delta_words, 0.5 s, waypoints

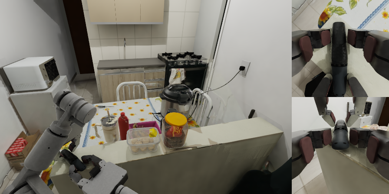R -349 649 463, -82 17 54, 56 4 83, 40. L -437 643 524, -34 91 22, 58 2 81, 39. Base. Camera 668, 0 48 88, 100 0 0

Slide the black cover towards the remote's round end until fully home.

R left 2 up 2 near 1 tipaway 0 close 1 L right 1 near 2 tipaway 0 close 1 B500500500
